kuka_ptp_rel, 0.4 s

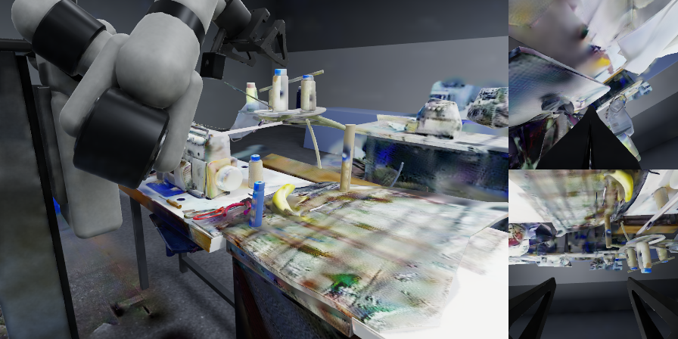R joints 38 70 117 -141 21 -68 -85, 275 -252 416, 78 2 -62, 0 100 4, 89. L joints -78 78 -114 -88 -126 10 -8, 385 444 139, 75 4 -66, 41 76 51, 0. Camera -171 -732 388, 63 73 -28, 76 -65 0

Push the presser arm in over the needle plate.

L: PTP_REL {A1 0.87, A2 -2.55, A3 -1.72, A4 4.18, A5 1.62, A6 4.75, A7 2.60}
